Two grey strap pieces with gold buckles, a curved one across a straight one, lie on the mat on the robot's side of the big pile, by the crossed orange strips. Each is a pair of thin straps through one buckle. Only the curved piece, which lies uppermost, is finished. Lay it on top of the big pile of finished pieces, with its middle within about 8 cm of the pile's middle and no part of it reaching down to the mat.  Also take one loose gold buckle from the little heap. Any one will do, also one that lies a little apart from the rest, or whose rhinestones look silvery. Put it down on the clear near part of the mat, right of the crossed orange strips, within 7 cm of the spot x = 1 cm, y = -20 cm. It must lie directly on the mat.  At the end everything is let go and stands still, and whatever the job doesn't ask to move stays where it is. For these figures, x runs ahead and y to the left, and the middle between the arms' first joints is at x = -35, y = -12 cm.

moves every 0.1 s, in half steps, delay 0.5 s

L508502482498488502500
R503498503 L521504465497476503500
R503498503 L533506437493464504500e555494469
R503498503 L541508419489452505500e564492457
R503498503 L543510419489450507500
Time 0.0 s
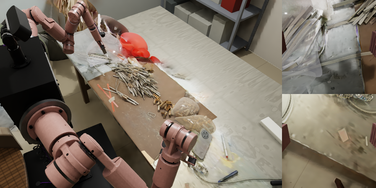C548 R542731359525596514590483460081e514701310 L441733554522597511543501410083e390706553

L541510419489448507500
L540512421489446505500
L537514426489446505500e539490452
L539520419489454507500e532488460
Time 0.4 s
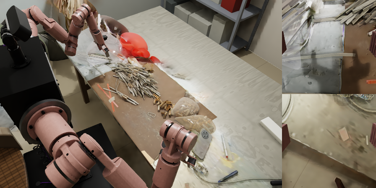C548 R542731358525596513590483460081e514701310 L445735544516598511563499422083e398706547

L544526414491462506500
L543528417493464504500
L538530424493466504500
L527524447494476501500
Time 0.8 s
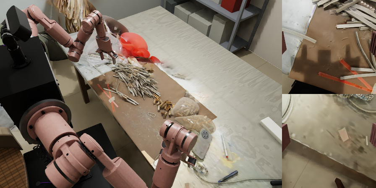C548 R542731359525596514590483459081e514701310 L452738527506600508589498455083e410705532

L517516467496484501500e507496492
L509508486498492500500e505494505
L506500501
L505498503
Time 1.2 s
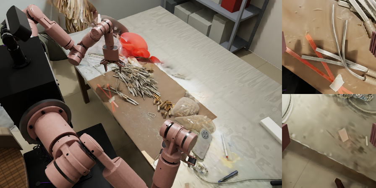C548 R542731359525596514590483459081e514701310 L460744510500600502599501484083e416704521

L503500503
L503500503
L505500503
hold
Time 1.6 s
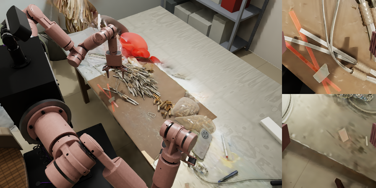C548 R542731359525596514590483459081e514701310 L463747502499600499600501493083e417703517

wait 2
L502516500502500500460
L502534500502500500460
L500546500500502500460
L500552500500502500479
L498546500500500502494
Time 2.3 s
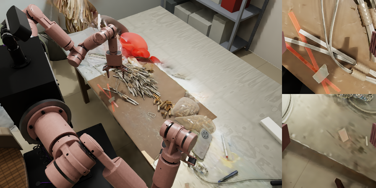C548 R542731359525596514590483459081e514701310 L464747503499600499600501493083e417703518

L496538501
L498526500
L498518500
L500508502500500500468
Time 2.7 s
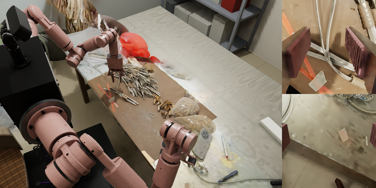C548 R542731359525596514590483459081e514701310 L465754502500600500600500493036e415706518

L500502502500500500468
L500500500500500500480
L500500500500500500483
L500500500500500500483
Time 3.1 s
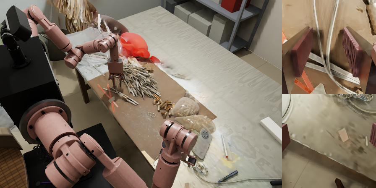C548 R542731359525596514590483459081e514701310 L464760502499600500600501493033e412708519

L500500500500500500483
hold
hold
hold
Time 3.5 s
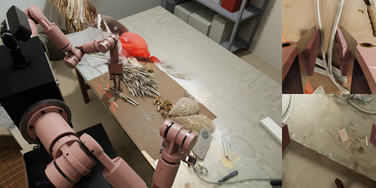C548 R542731359525596514590483459081e514701310 L464761503499600500600501493018e412708519

hold
L500476500
L500452500
L504422501
L505400503
L521406530497490497490
L535420558494478493490
L543458583494470493490
L550488593494466493490e503470569
L541514583495468495490e491484561
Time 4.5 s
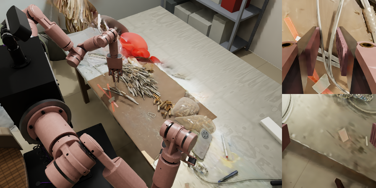C548 R542731359525596514590483459081e514701310 L463750504498600501600502493018e416704519

L532528571495472495490
L518540543496484499490
L507546523
L502536510
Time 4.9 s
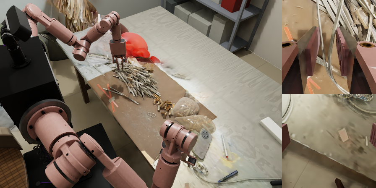C548 R542731359525596514590483459081e514701310 L471737516503600497600498509018e422696524

L499526504
L500512500
hold
hold
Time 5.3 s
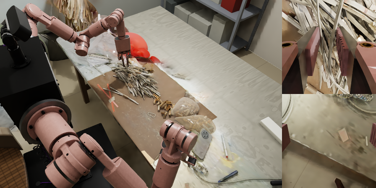C548 R542731359525596514590483459081e514701310 L478743528506600494597496525018e419695533

hold
L500500500500500500517
L500500500500500500517
L500500500500500500515
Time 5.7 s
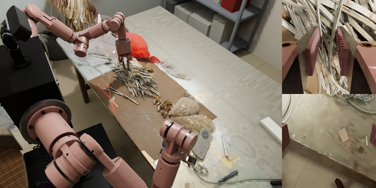C548 R542731359525596514590483459081e514701310 L478747529506600493597496525018e418697533

hold
hold
hold
hold
L498472502
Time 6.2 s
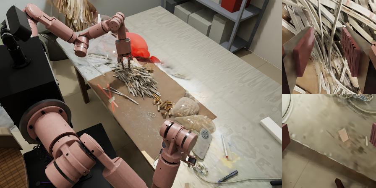C548 R542731359525596514590483459081e514701310 L478747529506600493597496525032e418696533

L497442503
L485420516502500498532
L469412527502500498532
L469436527500500498538
L477460524500500498521
L489482513500500500511
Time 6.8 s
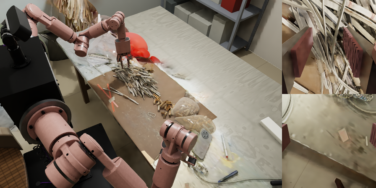C548 R542731359525596514590483459081e514701310 L476744529504600494597497525034e419695534

L498496502e499494513
Le496496511
hold
hold
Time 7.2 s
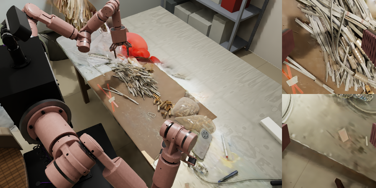C548 R542731359525596514590483459081e514701310 L471729534506600494597496525075e421690536

hold
R502504528500504502495
R504508554503508503495
R506512591506512507486
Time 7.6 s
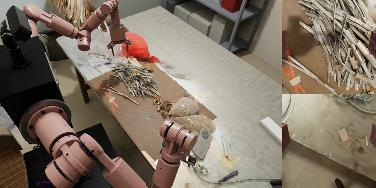C548 R542731359525596514590483459081e515701311 L470728535505600494597496525081e420689538

R509518615507516511489e511484577
R507522625507518511481e506482583
R509528623505518511487
R507536621507516511487
R506544620506514509494
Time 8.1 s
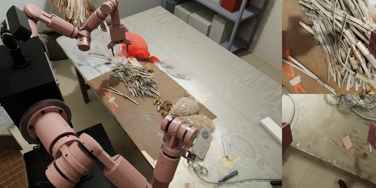C548 R543732367524596514588485455076e515700317 L470728535505600494597496525081e420689538

R505552605504510507495
R502556594501506506500
R500544566501504504500
R499532539501504504500
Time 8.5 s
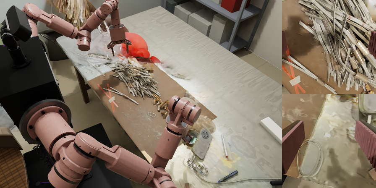C548 R546738393518597516582494442054e515698335 L470728535505600494597496525081e420689538

R500516516
R497504505
hold
hold
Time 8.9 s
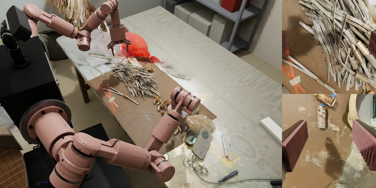C548 R547748414515597517577500437049e510698349 L470728535505600494597496525081e420689538

R499518496498500500478
R496534493498502500478
R496540493498502502486
R497540495
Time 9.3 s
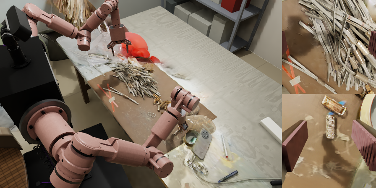C548 R547751417514598517576501435049e509697352 L470728535505600494597496525081e420689538

R499528496
R500520498
R500510500500500500473
R498502500500500500473
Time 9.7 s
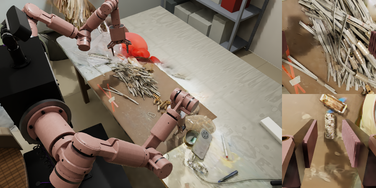C548 R547756416514598516576500435027e508699351 L470728535505600494597496525081e420689538

R500500500500500500485
R500502500500498500488
R500500500500498500488
R500500500500500500488
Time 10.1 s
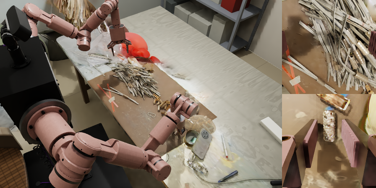C548 R547761416513598516575501434021e506701350 L470728535505600494597496525081e420689538

hold
hold
hold
hold
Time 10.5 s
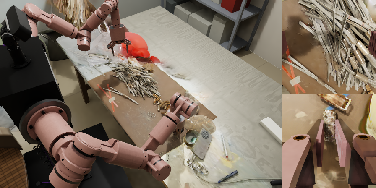C548 R547761416513598516576501435012e506701350 L470728535505600494597496525081e420689538

R498480500
R498458500
R472446512
R446444522
R423470532
R410494537
R402502536
R402502536
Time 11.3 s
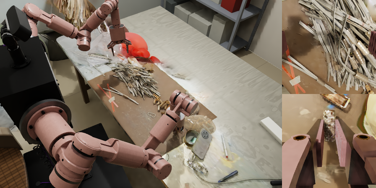C548 R546756416513598515576500435012e506700352 L470728535505600494597496525081e420689538

R402502536
R400502537
R403502536
R407502533
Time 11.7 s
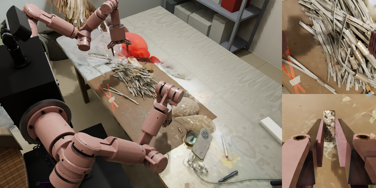C548 R529750422513598516576501435012e501701357 L470728535505600494597496525081e420689538

R426518527
R441532521
R465538510
R482540504
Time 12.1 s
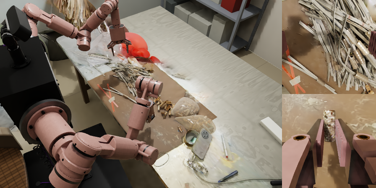C548 R508751430513598516576500435012e491703363 L470728535505600494597496525081e420689538

R494532501
R498522500
R500510500
hold
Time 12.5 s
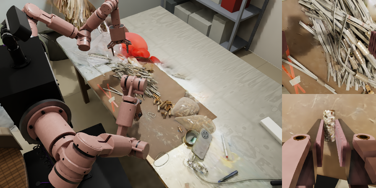C548 R494756435513598516576501435012e483705366 L470728535505600494597496525081e420689538

hold
hold
R498500498500500500518
R498500498500500500518
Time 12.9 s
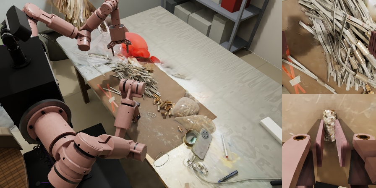C548 R493761436513598516576501435012e481707365 L470728535505600494597496525081e420689538

R500500500500500500516
hold
hold
hold
hold
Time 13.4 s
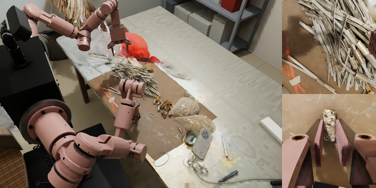C548 R493761435513598516576501435020e481707365 L470728535505600494597496525081e420689538

R495472495
R492444490
R490414490500500500536
R487396489500500500536
R490418494502500500540
R495446497502500500523
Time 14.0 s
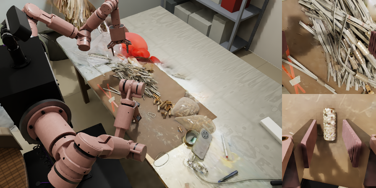C548 R492760435513598516576500435029e481707365 L470728535505600494597496525081e420689538

R497474497500500500512
R500492500
hold
hold
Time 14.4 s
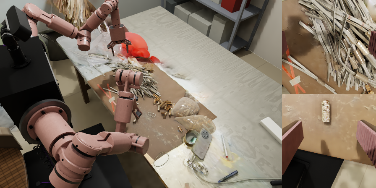C548 R491743431513598514576499435064e483702370 L470728535505600494597496525081e420689538

hold
hold
hold
hold
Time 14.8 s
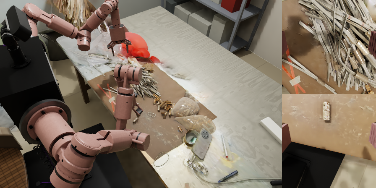C548 R490738431514598515576499435080e484699372 L470728535505600494597496525081e420689538

hold
hold
hold
hold
